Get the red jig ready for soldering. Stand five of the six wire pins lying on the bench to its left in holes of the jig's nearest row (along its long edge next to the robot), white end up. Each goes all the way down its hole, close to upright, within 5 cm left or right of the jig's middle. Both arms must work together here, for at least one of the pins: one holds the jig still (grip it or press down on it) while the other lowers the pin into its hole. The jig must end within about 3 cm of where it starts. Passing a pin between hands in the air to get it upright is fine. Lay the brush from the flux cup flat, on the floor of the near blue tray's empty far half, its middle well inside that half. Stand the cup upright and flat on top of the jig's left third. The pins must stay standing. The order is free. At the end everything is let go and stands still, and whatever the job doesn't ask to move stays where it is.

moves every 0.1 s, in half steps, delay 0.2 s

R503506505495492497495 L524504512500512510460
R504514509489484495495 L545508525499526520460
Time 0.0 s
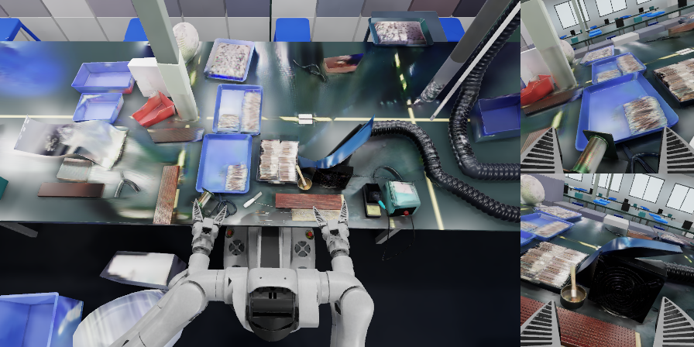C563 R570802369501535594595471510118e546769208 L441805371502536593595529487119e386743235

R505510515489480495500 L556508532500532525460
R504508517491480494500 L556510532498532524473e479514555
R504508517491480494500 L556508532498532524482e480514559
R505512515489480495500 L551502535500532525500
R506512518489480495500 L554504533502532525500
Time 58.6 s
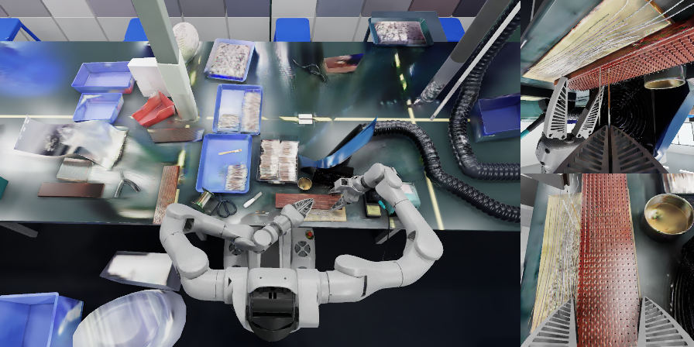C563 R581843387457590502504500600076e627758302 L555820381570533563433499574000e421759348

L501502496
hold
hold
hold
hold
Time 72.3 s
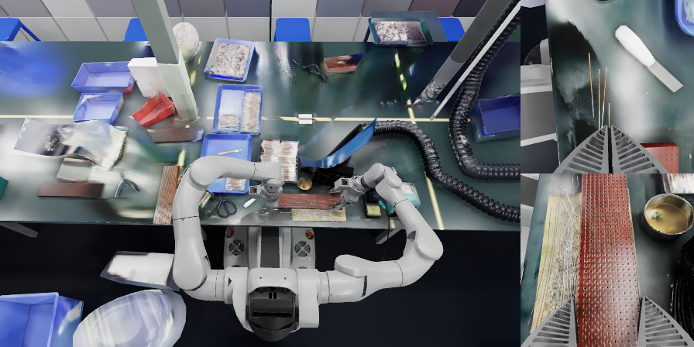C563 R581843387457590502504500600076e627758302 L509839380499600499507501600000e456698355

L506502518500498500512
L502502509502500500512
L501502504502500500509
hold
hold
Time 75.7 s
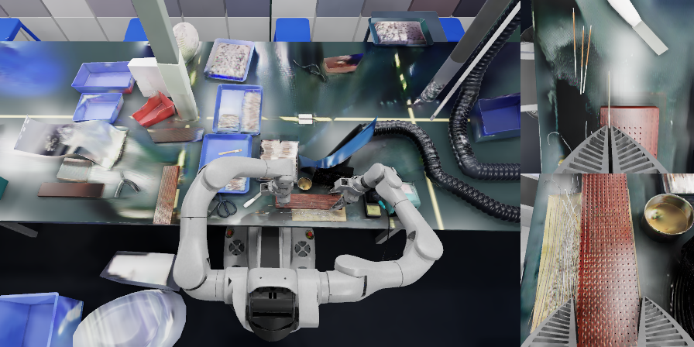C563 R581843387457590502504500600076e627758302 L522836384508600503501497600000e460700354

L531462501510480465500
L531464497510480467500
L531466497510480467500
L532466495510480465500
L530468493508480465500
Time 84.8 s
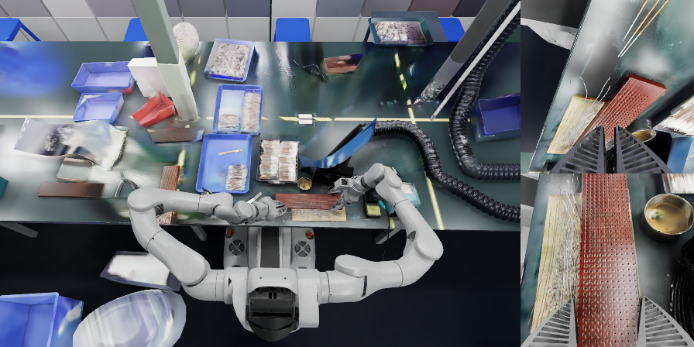C563 R581843387457590502504500600076e627758302 L520824375552579531462489592011e403718344

L438508502490518533500e526462512
L438512500490518533500e531472516
L434522493486518534500
L434522499488520532500
L436522501490520533500
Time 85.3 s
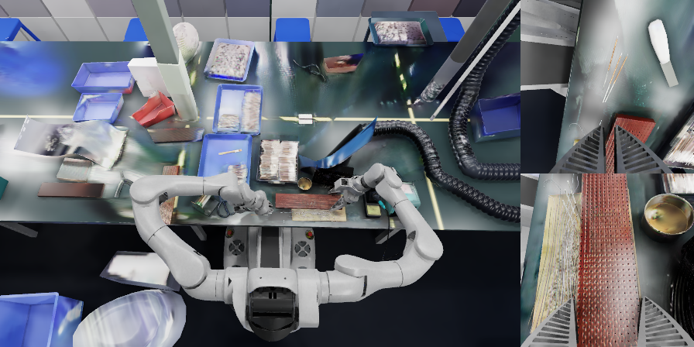C563 R581843387457590502504500600076e627758302 L505828374532594514481491598011e410707347

L433526497488518534500
L439524498488518532500
L447522500491516529500
L461516499493512521500e559464510
L474518498497508512500e544470504
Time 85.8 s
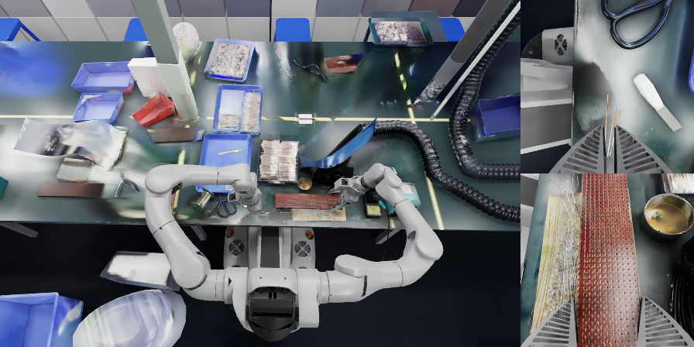C563 R581843387457590502504500600076e627758302 L490834374506600501499499600011e422702352

L492514508501506504500
L493518504
L494512499500502502500
L497512497e520492503
L499514498e520490501
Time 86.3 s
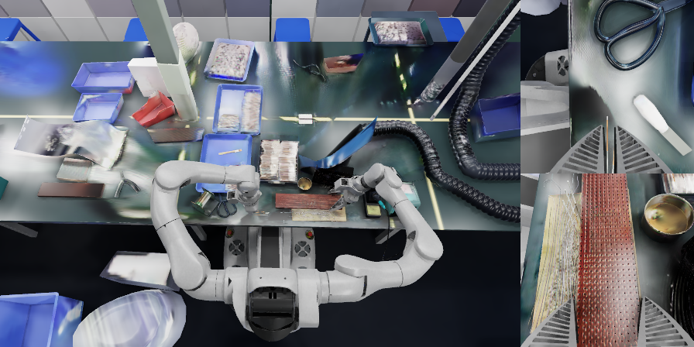C563 R581843387457590502504500600076e627758302 L486839374500600500503500600011e430699353

L504508501
L500508498
L499510498
L499512498
L499512498
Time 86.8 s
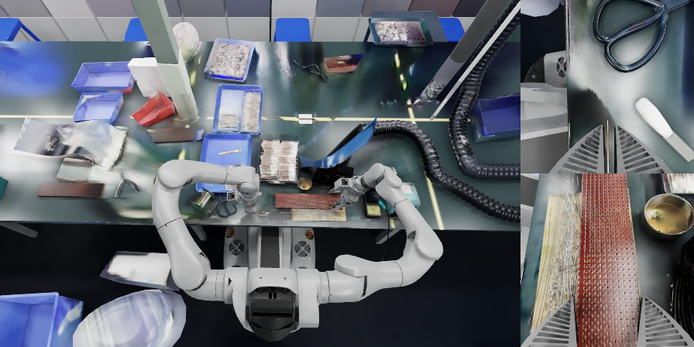C563 R581843387457590502504500600076e627758302 L485841374500600500504500600011e432698354

L498508500e512496501
L500504500e512494501
L504498501
hold
hold
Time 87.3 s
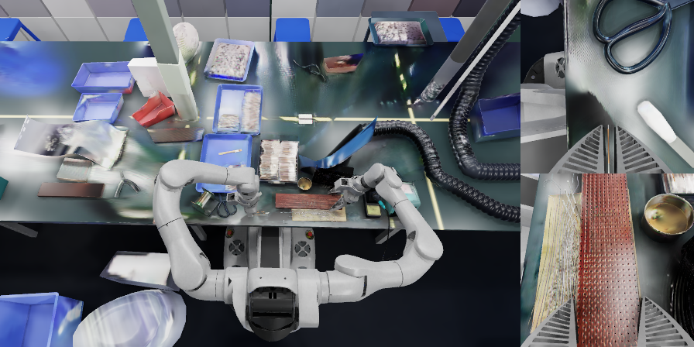C563 R581843387457590502504500600076e627758302 L485843374500600500504500600011e433698354

hold
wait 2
L502504499500498500500
L502508500
L500510500500498502500
L500510500
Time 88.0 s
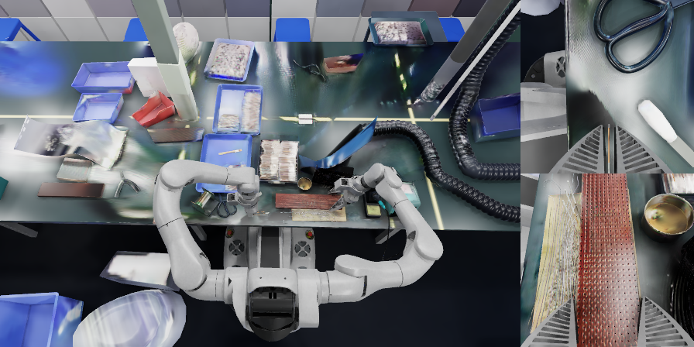C563 R581843387457590502504500600076e627758302 L485844374500600500503500600011e433699354

L499510498
L496506499
L496504499
L496504499
L496504499
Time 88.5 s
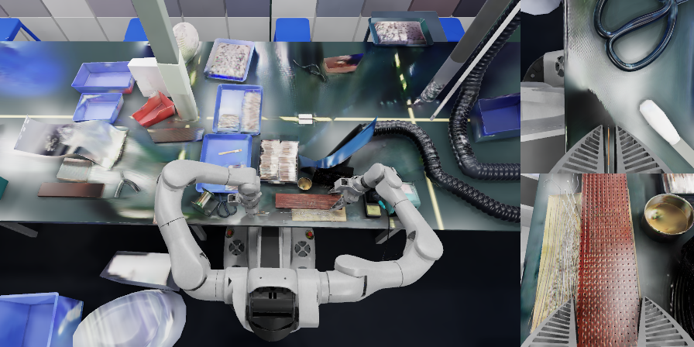C563 R581843387457590502504500600076e627758302 L485846374499600499502501600011e434700355

L498504501
L498502501
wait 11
L498502501500500500495
L498502501500500500495
L498502501500500500495
hold
hold
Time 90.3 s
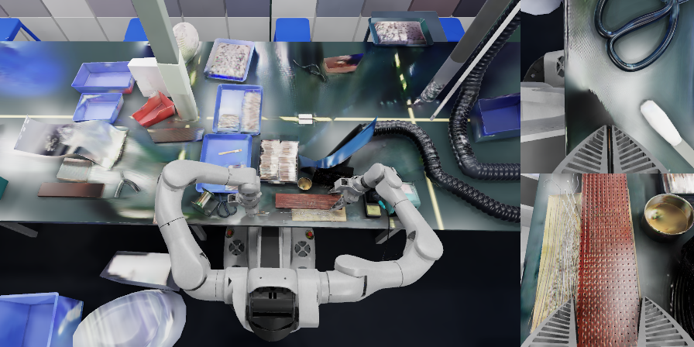C563 R581843387457590502504500600076e627758302 L485846374499600499502501600000e434700355

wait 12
L500492500
L500482500
L500468500
L500460498
L500472498
L500488498
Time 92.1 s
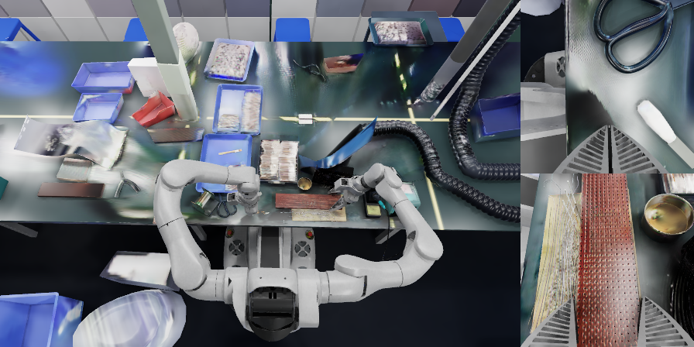C563 R581843387457590502504500600076e627758302 L485841374499600499502501600000e433698354

L501496496
L501496494
L501496494
hold
hold
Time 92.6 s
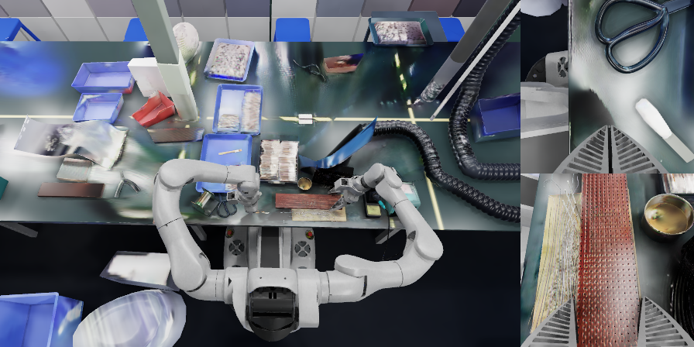C563 R581843387457590502504500600076e627758302 L485840374499600499502501600000e434696353

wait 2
L516500510
L532500520
L538502521500502500500
L539502519
L540502524500504500500
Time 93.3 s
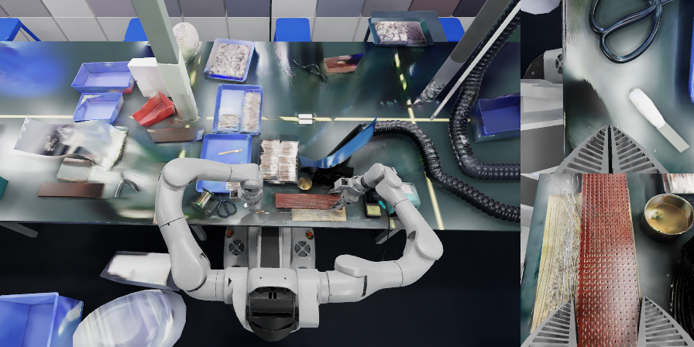C563 R581843387457590502504500600076e627758302 L490840377500600499502501600000e438697354

L539502526
L544502525
L545502525500504500500
L538504521
L533506518
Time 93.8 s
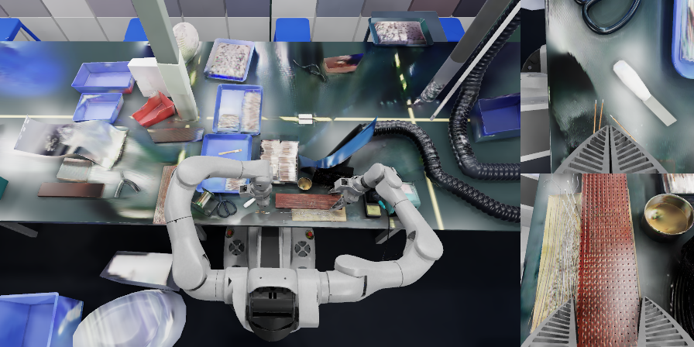C563 R581843387457590502504500600076e627758302 L499839382499600499504501600000e447698355

L518504510500502498512
L509502504500502498512
L503502503500500500509
hold
hold
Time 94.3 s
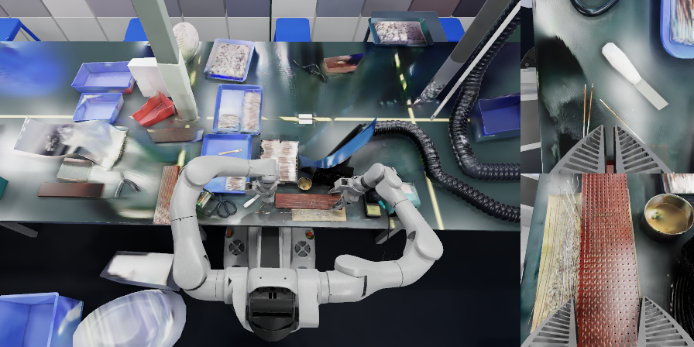C563 R581843387457590502504500600076e627758302 L503840384499600499505501600010e451699356

hold
hold
L518500502
L537500500
L544502496
L545504492
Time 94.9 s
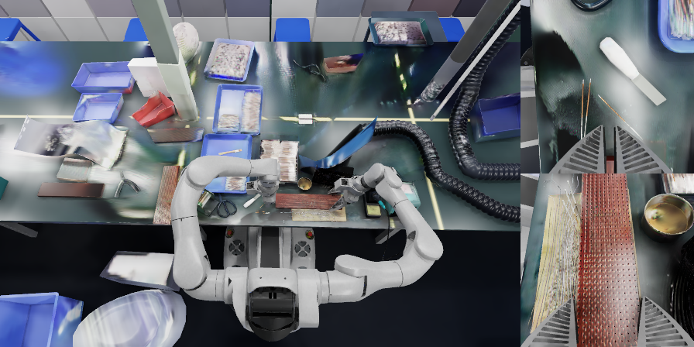C563 R581843387457590502504500600076e627758302 L507840385499600499505501600010e454700356

L541502491
L533502491
L527502492
L516502493e522492493
L512502494e520490492
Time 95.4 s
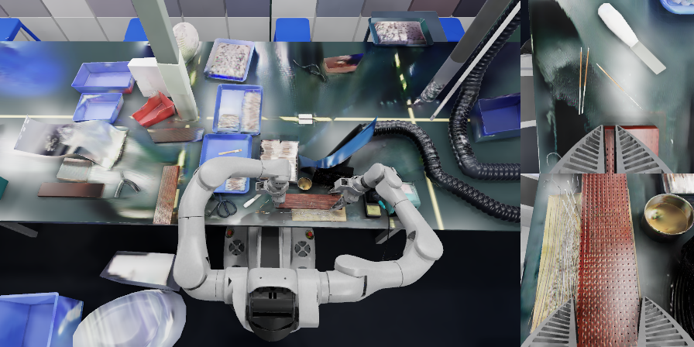C563 R581843387457590502504500600076e627758302 L517840384499600499505501600010e462702355

L516498502
L516500500
L513500497
L512500494
L512500494
